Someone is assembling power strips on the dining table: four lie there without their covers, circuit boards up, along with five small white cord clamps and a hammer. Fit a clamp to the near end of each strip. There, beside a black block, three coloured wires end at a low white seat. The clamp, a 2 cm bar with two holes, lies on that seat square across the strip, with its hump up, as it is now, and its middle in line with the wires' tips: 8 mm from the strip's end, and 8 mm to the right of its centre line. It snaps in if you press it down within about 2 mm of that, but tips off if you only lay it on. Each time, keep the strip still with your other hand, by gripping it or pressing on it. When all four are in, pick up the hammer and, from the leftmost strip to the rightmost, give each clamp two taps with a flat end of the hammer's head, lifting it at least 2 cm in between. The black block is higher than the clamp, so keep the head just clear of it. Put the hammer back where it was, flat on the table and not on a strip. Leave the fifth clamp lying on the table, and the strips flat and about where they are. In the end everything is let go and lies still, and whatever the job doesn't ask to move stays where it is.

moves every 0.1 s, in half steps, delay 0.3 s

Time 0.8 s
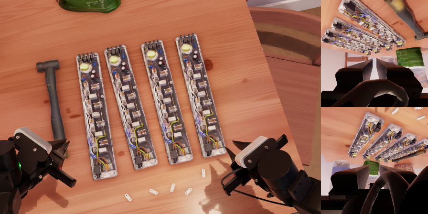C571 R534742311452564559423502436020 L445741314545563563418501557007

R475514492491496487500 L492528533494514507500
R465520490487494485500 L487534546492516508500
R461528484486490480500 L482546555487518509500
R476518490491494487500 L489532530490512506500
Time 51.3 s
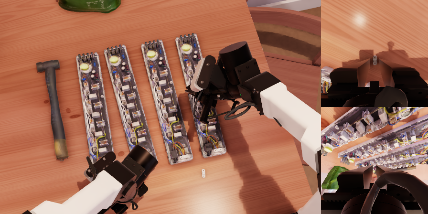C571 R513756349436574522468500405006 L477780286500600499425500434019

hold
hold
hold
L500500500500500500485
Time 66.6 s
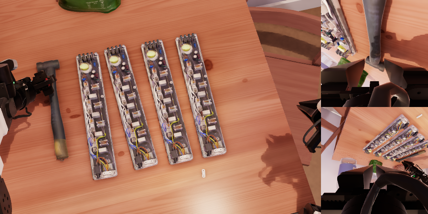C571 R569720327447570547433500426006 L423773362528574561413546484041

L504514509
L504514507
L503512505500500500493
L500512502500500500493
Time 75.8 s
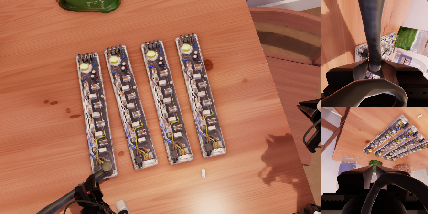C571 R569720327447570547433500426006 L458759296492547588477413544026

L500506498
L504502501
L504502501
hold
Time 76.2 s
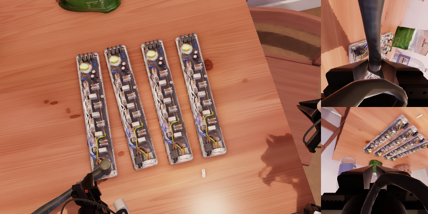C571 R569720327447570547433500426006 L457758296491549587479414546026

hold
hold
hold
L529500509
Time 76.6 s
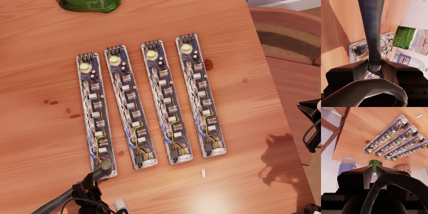C571 R569720327447570547433500426006 L457758296492549587479414547026

L558498516500504500490
L544496513
L542494514502500500490
L553498517499500504490
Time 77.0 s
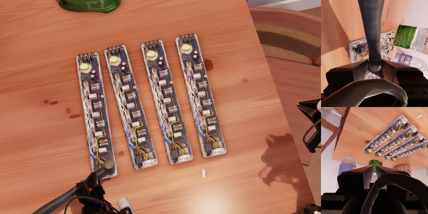C571 R569720327447570547433500426006 L463759297493550586481415549026

L567498520
L557500518500500502490
L550500516499500504490
L531500510
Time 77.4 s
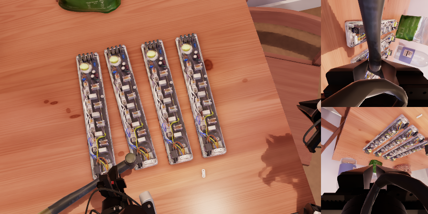C571 R569720327447570547433500426006 L475758301496551586482415550026

L513500505
L498532500
L492560498
L492556498
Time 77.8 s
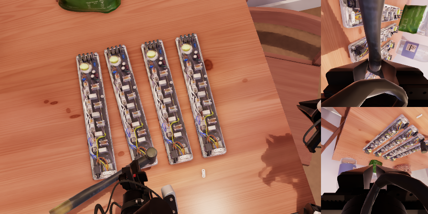C571 R569720327447570547433500426006 L483758303497552585483415551026

L498522500
L497510495
L491472494
L491436494
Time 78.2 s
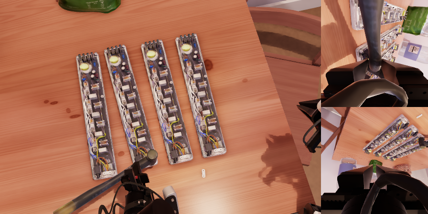C571 R569720327447570547433500426006 L484766304496550586483415549026

L495448497
L493486494
L489540493496500507490
L491568494
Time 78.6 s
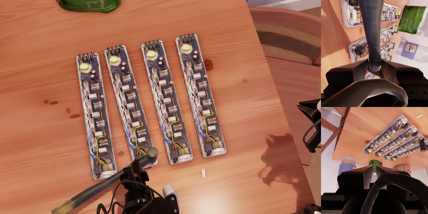C571 R569720327447570547433500426006 L484756304497550587481415549026

L495562497
L500526500
L499510498
L495474495
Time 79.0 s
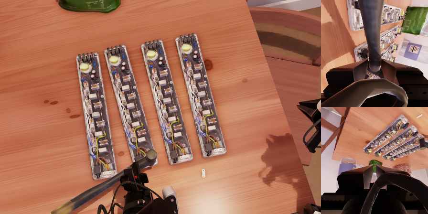C571 R569720327447570547433500426006 L483765303495551586484415550026

L495440495
L520450501
L542486504499502506490
L557510504498504508490
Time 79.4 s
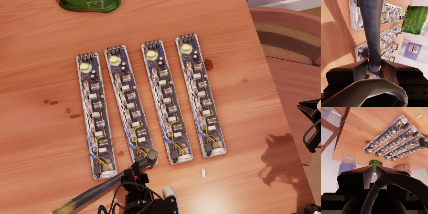C571 R569720327447570547433500426006 L484760304497551586482415550026

L564506507499502506490
L556498507
L540498506501498504490
L530502505501498506490
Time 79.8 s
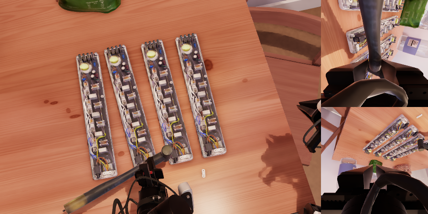C571 R569720327447570547433500426006 L498758306499552586485415551026

L519502505501498506490
L510500502502498507490
L498530500503498505490
L492560498503496505490
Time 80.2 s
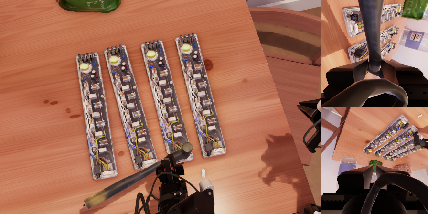C571 R569720327447570547433500426006 L504758307500552585486416552026

L492558498
L494526499
L495510497
L491470496
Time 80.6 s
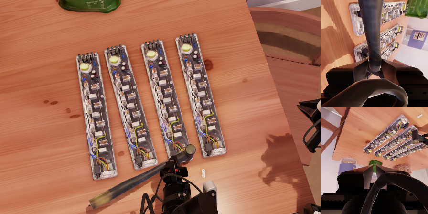C571 R569720327447570547433500426006 L505765307499551586487415551026

L491434496
L493446496
L493482496
L487538495498498508490
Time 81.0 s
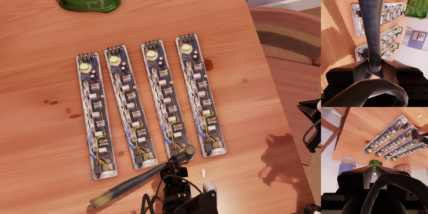C571 R569720327447570547433500426006 L505760307499551586487415551026

L491560496499498506490
L493562496
L496534499
L498510500
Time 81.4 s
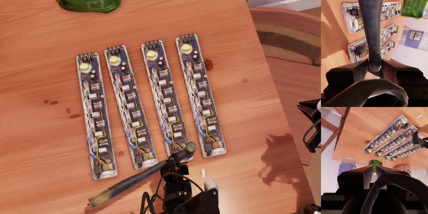C571 R569720327447570547433500426006 L505764307498552585488415551026

L493508496
L493474496
L493438496
L492448498
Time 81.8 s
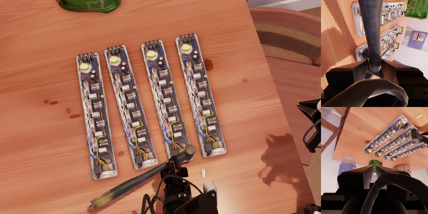C571 R569720327447570547433500426006 L505766307499551586486415550026

L493482496
L487510495498498508490
L491508496499498506490
L493506496
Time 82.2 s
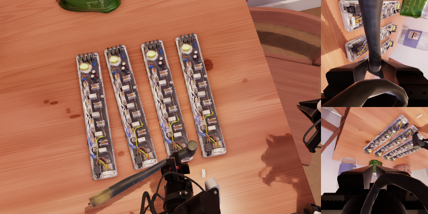C571 R569720327447570547433500426006 L505757307499551586486415550026

L493504496
L494502499
L494500501
hold
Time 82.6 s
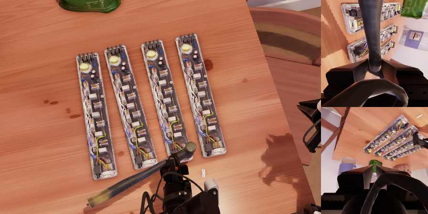C571 R569720327447570547433500426006 L505758307498552586487415551026

hold
hold
hold
hold
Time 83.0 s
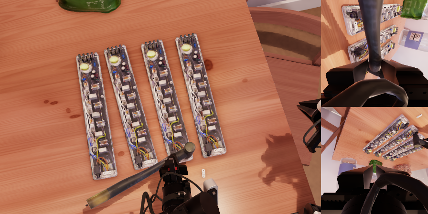C571 R569720327447570547433500426006 L504758307497551586487415551026

L526500504500502500490
L551500510
L571498513499506498490
L573498514
L561500513498504500490
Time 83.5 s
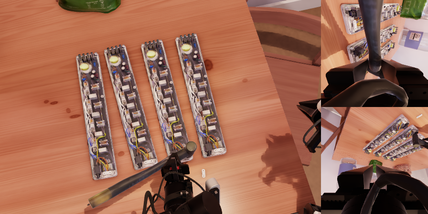C571 R569720327447570547433500426006 L509758308498551586488415551026

L547504509498504501490
L544504507
L532502506
L520502503
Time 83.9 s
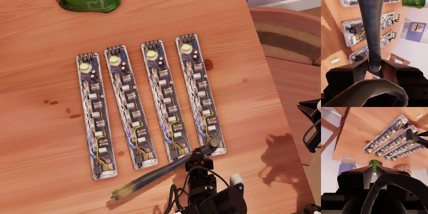C571 R569720327447570547433500426006 L521758310500551586489415551026

L510530500
L506560499
L502558500
L504528501
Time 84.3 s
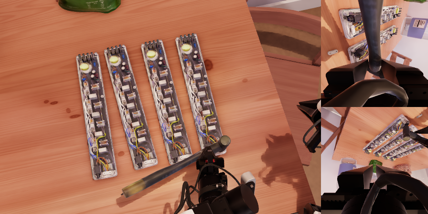C571 R569720327447570547433500426006 L525759311500552586489415551026

L504512499
L502472499
L502436499
L504444499
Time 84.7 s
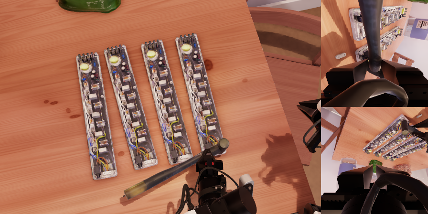C571 R569720327447570547433500426006 L525765311500551586489414550026

L504476499
L499536498
L500560498
L504562499
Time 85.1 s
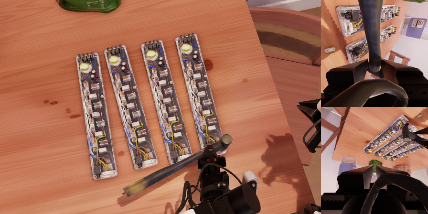C571 R569720327447570547433500426006 L525756312500551586488414550026

L506534499
L508512502
L502510499
L502476499
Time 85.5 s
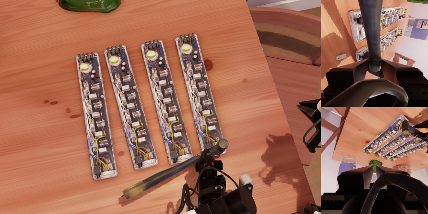C571 R569720327447570547433500426006 L525765311500551586489414550026

L502440499
L504448499
L504476499
L500506498
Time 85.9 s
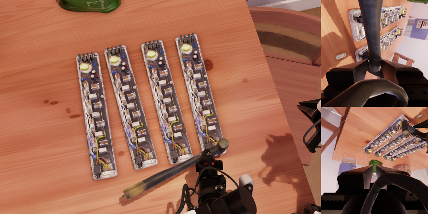C571 R569720327447570547433500426006 L525761311499552586490415551026

L500508498
L502504499
L502504499
L502504499
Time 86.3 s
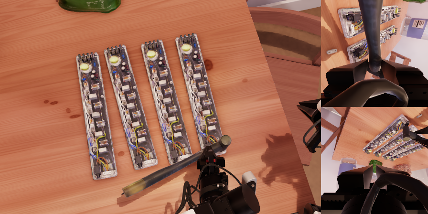C571 R569720327447570547433500426006 L525757311500551586489415551026

hold
hold
hold
hold
L474496512497494489490
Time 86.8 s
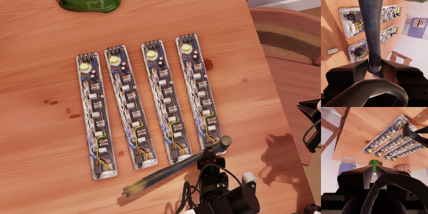C571 R569720327447570547433500426006 L525758311500552586489415552026

L447492524493488478490
L455486524495488480490
L457482524495486476490
L452486521493484471490
L451486523494484476490
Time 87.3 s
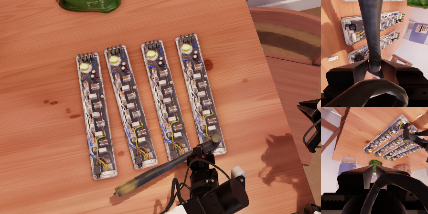C571 R569720327447570547433500426006 L517758315499555584481418554026

L448484528494482474490
L446486526491484469490
L453486524492486473490
L453484525494484474490
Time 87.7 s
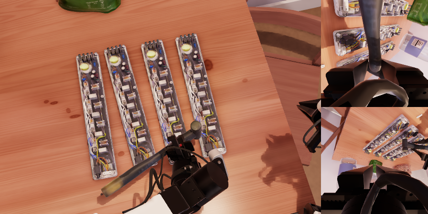C571 R569720327447570547433500426006 L507756318499559581465424555026

L449486525493484469490
L453488524492486473490
L452486527495486472490
L450490527491486469490
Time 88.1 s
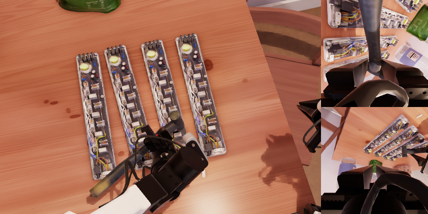C571 R569720327447570547433500426006 L496754323500564577447435554026

L457490524492486473490
L455490524494486474490
L451494525491486469490
L457494524492488473490
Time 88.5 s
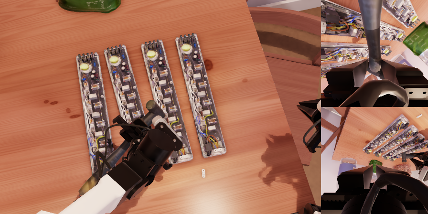C571 R569720327447570547433500426006 L483753329501568573431448550026

L455494526494486474490
L455498526491486469490
L459496525495488472490
L456498526495488472490
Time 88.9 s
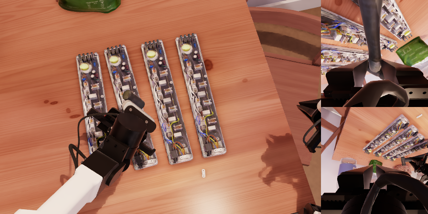C571 R569720327447570547433500426006 L474753333504571570421460545026

L457498531494488468490
L462498530495488472490
L462500530495488472490
L459504531493488469490
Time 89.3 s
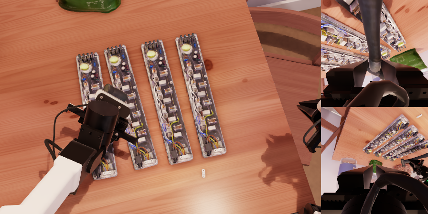C571 R569720327447570547433500426006 L461755338507575566409477536026

L464502528495490472490
L460502529495488472490
L459504533494488468490
L464504528495490472490
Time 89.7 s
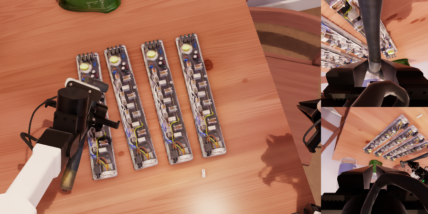C571 R569720327447570547433500426006 L451757344511577563404492526026

L462504530495490472490
L461504534494490468490
L466502529495490470490
L462504528495488472490
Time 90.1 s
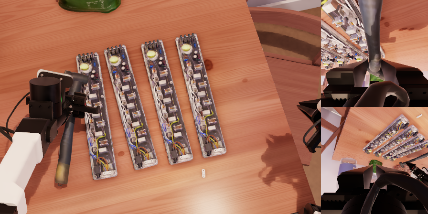C571 R569720327447570547433500426006 L442760348515578561402505517026

L461504532494490468490
L467502527495492470490
L469514527495488468490
L478524532494488466490
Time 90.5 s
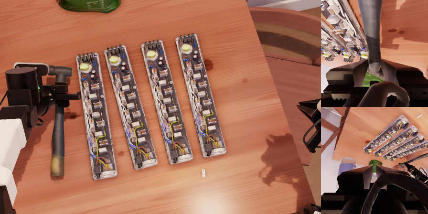C571 R569720327447570547433500426006 L430763355520579558403523503026

L491518527497492470490
L501518521498494475490
L511516521500498475490
L516520520499498477490
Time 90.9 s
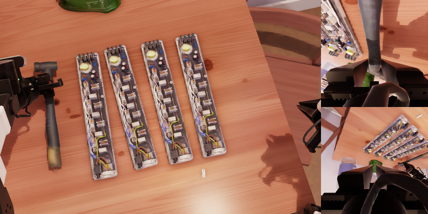C571 R569720327447570547433500426006 L423768359524579557407535492026

L512514517500498482490
L512504517504500484490
L514500512505502487490
L512500509505504489490
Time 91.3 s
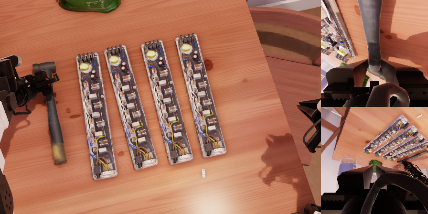C571 R569720327447570547433500426006 L423775362528578555411543485026

L513504507504506491490
L514506503504506491490
L513504505506506491490
L513502505506506493490
